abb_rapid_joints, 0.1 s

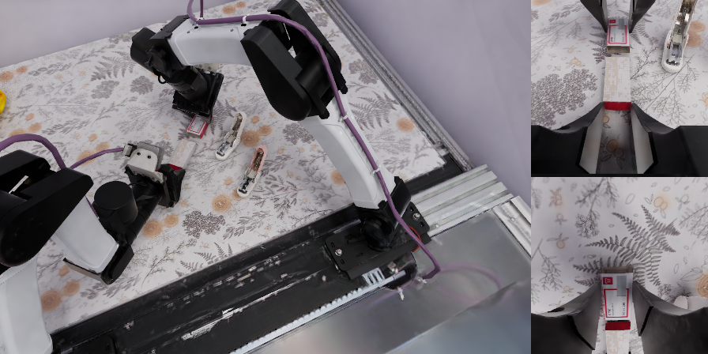R joints 31 133 106 -56 23 73, 415 -91 22, 30 -28 -91, -68 -73 0, 37. L joints -45 123 25 87 -2 -3, 305 13 17, 72 -67 -19, -68 -73 0, 32. Camera -124 -12 690, 43 -19 -88, -41 -91 0
T_ROB_R: MoveAbsJ [31.3,132.8,105.8,-56.5,23.0,72.9], vmax, fine, tool0;
T_ROB_R: g_MoveTo 36.6;
T_ROB_L: MoveAbsJ [-44.7,123.3,25.2,86.5,-1.8,-2.5], vmax, fine, tool0;
T_ROB_L: g_MoveTo 32.4;

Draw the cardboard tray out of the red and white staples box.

T_ROB_R: g_MoveTo 34.9;
T_ROB_L: MoveAbsJ [-44.9,116.4,23.2,80.9,-1.9,-2.8], vmax, fine, tool0;
T_ROB_L: g_MoveTo 30.4;
